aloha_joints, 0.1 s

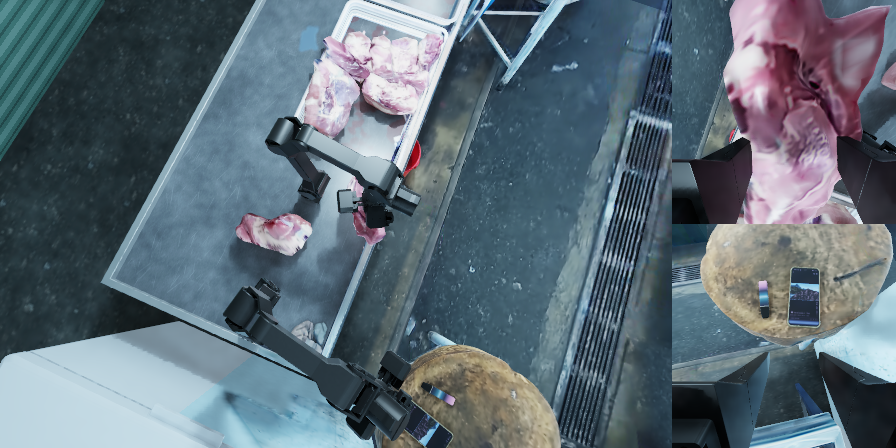R joints -11 94 90 -52 0 0, 412 -267 228, 55 -11 -83, -19 -98 0, 46. L joints -4 74 66 -83 0 59, 192 172 161, -2 -1 -100, -89 -46 2, 55. Camera 197 -86 1082, -8 18 -98, 92 39 0
[-0.071, 1.287, 1.149, -1.450, 0.007, 1.023, 0.64, -0.200, 1.639, 1.563, -0.903, -0.002, -0.001, 0.53]

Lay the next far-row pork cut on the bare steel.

[-0.414, 1.322, 1.142, -1.410, 0.011, 0.842, 0.17, -0.200, 1.639, 1.563, -0.903, -0.002, -0.001, 0.54]
